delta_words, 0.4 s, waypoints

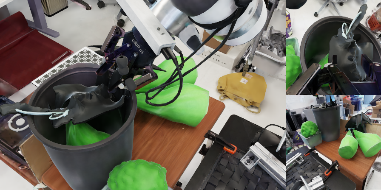R -74 432 436, -69 70 -20, -55 -32 77, 45. Camera 821, 0 74 67, 100 0 0

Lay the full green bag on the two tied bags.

R left 115 down 24 near 33 tipnear 21 cw 27 tipleft 2
